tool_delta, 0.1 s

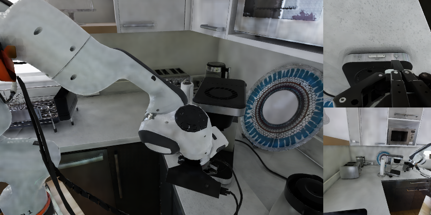R 123 508 520, 18 88 44, -92 0 39, 0. Camera 610, 0 44 90, 100 1 0

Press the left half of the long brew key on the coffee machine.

R490483510498498496501
